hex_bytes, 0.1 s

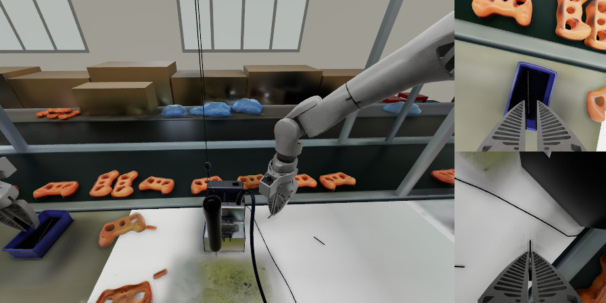R 172 548 448, -1 100 1, -69 -1 73, 2. L -607 495 351, 7 99 9, 96 -10 25, 19. Base. Camera 579, 0 54 84, 100 0 0

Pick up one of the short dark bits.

7FA7EF803800800800FFF800800800800800800D42800800800
